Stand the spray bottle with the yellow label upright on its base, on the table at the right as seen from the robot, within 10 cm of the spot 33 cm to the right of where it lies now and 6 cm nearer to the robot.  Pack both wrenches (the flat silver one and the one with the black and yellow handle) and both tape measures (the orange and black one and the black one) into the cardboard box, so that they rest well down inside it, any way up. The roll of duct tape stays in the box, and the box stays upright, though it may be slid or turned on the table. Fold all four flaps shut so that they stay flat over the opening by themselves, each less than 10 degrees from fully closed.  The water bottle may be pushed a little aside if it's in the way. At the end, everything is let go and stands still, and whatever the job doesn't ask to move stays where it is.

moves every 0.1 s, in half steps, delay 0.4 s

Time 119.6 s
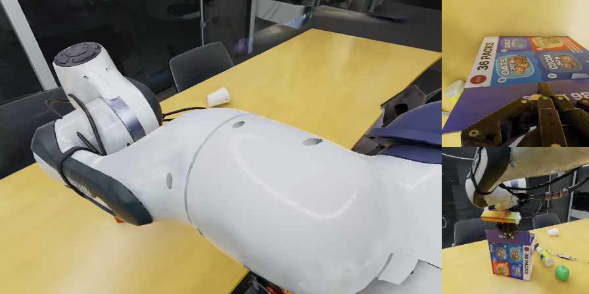C542 R448623370496597523400498492000e542544278

R461554545492498500500
R461548532493498504500
R462538528497498505500
R466522518
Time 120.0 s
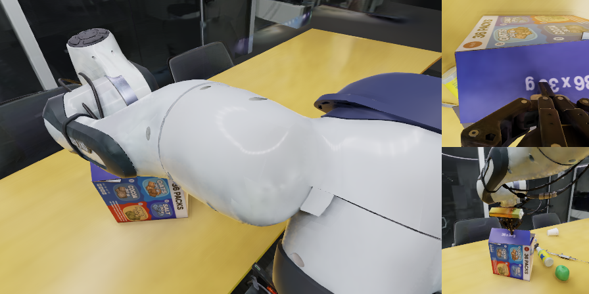C542 R447626385498598520400500493000e534545288

R468510511
R469504507
R471500506
R477502507
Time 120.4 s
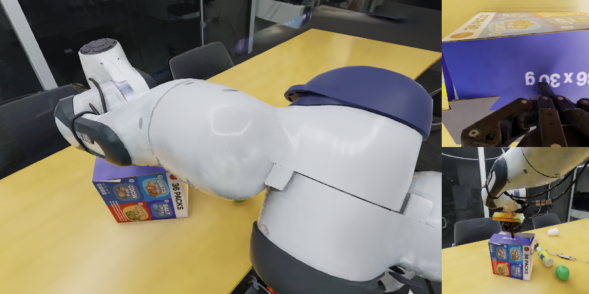C542 R446634390498599516400500493000e530547294

R488502508
R495502506
hold
hold
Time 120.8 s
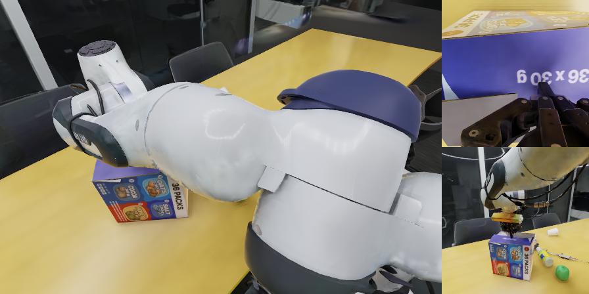C542 R443634390497599517400498492000e528548295

R503498495
R504498493
R504500493
R505500494
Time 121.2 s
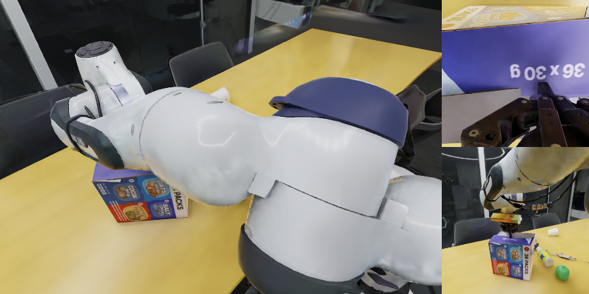C542 R441635391496598518400498492000e527550295

R503498495
R503498495
R501498496
R501498498
R501496498
R501480498
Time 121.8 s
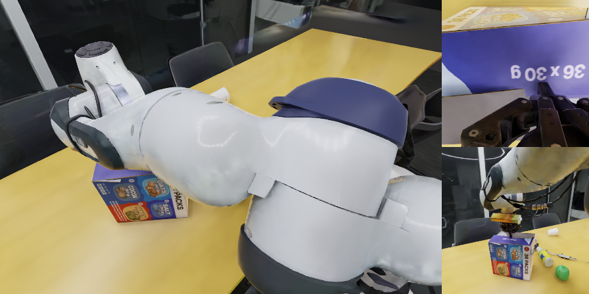C542 R442635391497598517400498492000e527550295

R501462498
R509434524496496499540
R519412551491492496540
R534428596486486494540
R545454635479480492540
R556488657476476490540
R557514660474474489540
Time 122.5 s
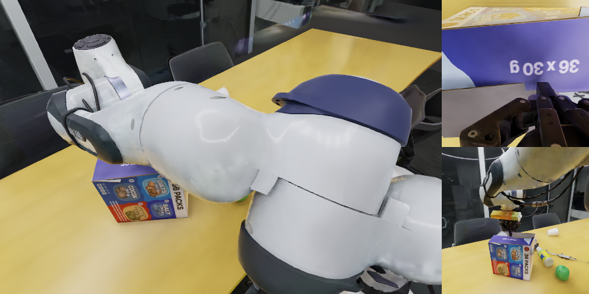C542 R442630392497599516400498491007e527549297

R558540650474472489540
R557556638475470486540
R561580624475470484532
R565604615476470482523
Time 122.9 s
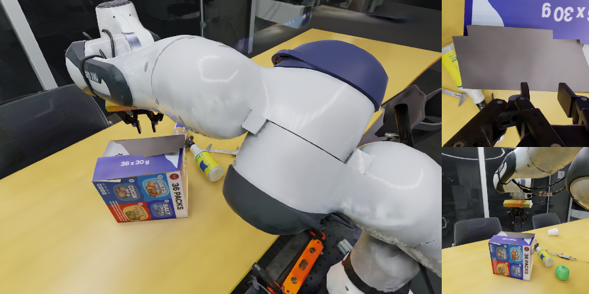C542 R449623411499600505402500482044e526547313

R568630599478470481514
R569648588478470481505
R565652566480472483500
R561650553481474485500
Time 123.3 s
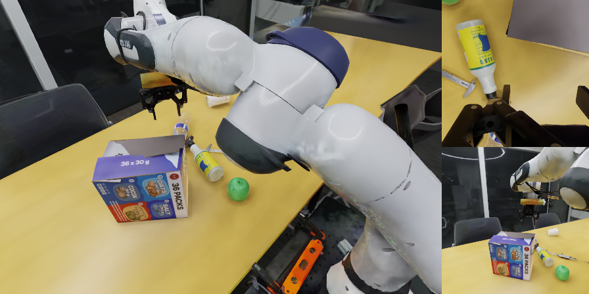C542 R461629431502599489405498468080e525553338

R550632537485480486500
R543616527488482489500
R531590520491488490500
R523570514493490492500
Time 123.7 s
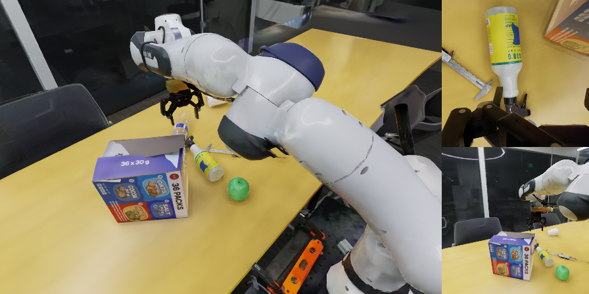C542 R473646443510597477411498455090e525565355

R513548509496494493500
R508536506498496494500
R506528505
R505526503
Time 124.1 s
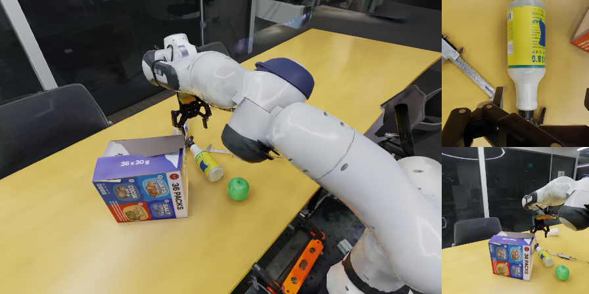C542 R479661447516595472415498447090e526574363

R505528503
R507530504
R507528504
R505520503
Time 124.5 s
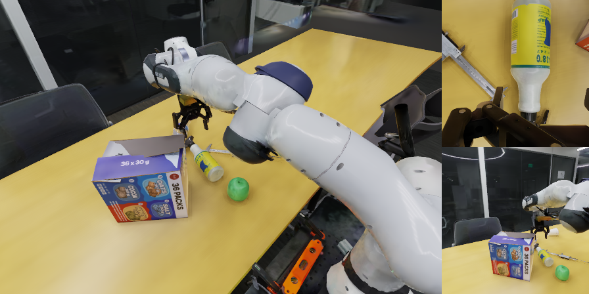C542 R480662447517594471416498445090e527577365

R501510502
hold
R496494501
R498492499
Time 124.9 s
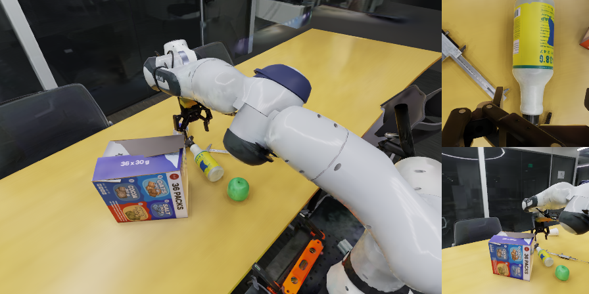C542 R481665448519594471417499445090e527579366

R499494498
R501496498
R501496498
R501496498
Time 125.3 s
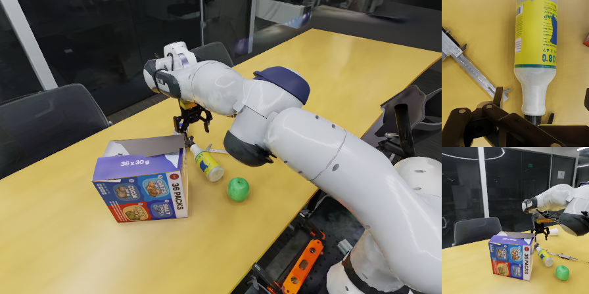C542 R481666448519594471417500444090e527580366

R501496498
R501496498
R501496498
R502510493
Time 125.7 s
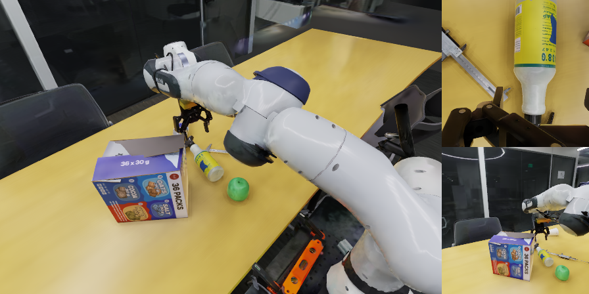C542 R480666448519594471417500445090e527580366

R505524490
R511554480
R513582473
R515598473
R519602472
R522594477504494501500
R522584481505494503500
R519566486505494503500
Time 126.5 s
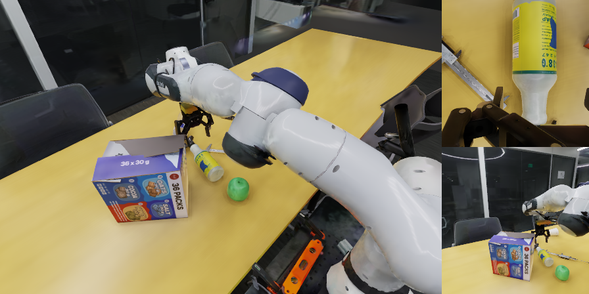C542 R482672445519593469415499447090e526581365

R517552493505494503500
R512534499505494503500
R507524504505494503500
R506516507505494503500
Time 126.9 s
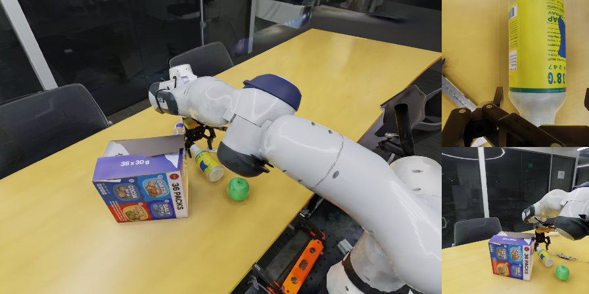C542 R484684441519593469415499447090e523582361

R505514509505494503500
R503514510507494502500
R503514510507494502500
R504512505504494501500
